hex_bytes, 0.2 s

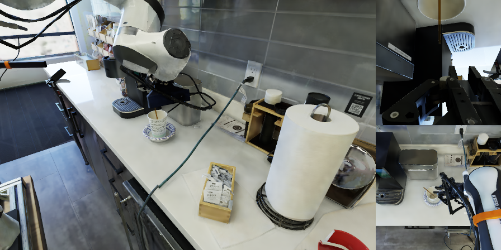R -136 285 711, -33 60 72, -91 0 -42, 22. Camera 539, 1 53 85, 100 -1 0

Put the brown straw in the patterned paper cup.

done
